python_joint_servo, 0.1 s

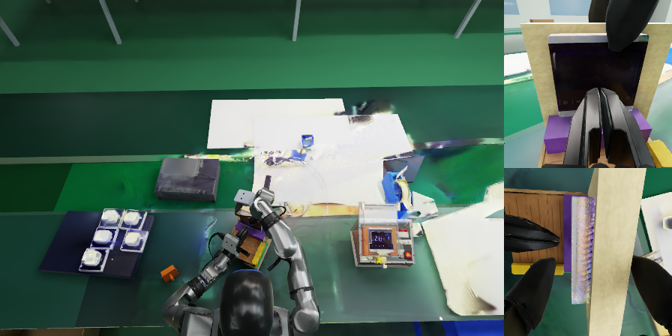R joints -114 -14 84 64 30 56 77, 372 -12 203, 11 24 -96, 92 -40 1, 64. L joints -29 38 -43 -6 -37 -8 12, 335 19 161, 83 -56 2, -56 -83 1, 2. Camera -97 -6 1178, 57 0 -82, -1 -100 -1
right.servo_j([-1.987, -0.248, 1.460, 1.119, 0.531, 0.975, 1.340])
right.gripper.move(0.064)
left.servo_j([-0.503, 0.661, -0.757, -0.096, -0.645, -0.147, 0.213])
left.gripper.move(0.002)

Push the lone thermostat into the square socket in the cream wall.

right.servo_j([-2.015, -0.281, 1.474, 1.100, 0.526, 0.999, 1.366])
right.gripper.move(0.065)
left.servo_j([-0.434, 0.708, -0.768, -0.172, -0.626, -0.162, 0.231])
